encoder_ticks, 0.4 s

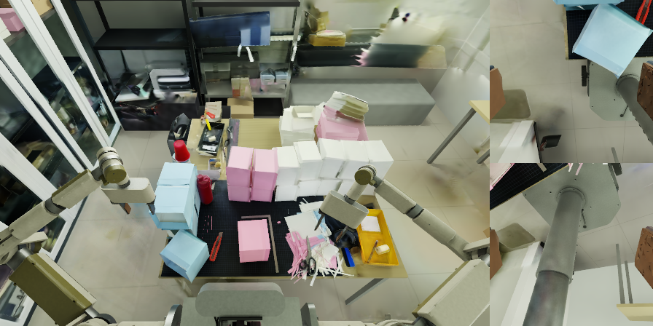R joints 10 33 -99 -54 -98 -105, 377 -338 364, -34 34 -88, -50 -85 -13, 84. L joints -31 38 -104 -115 109 -55, 410 376 489, 0 1 -100, -1 -100 -1, 84. Camera -59 -9 1301, 65 0 -76, 0 -100 0
2161,2421,921,1431,931,851,84,1698,2478,863,739,3285,1417,84

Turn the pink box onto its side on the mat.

1947,2467,1084,1649,1014,1105,84,1698,2478,863,740,3285,1417,84
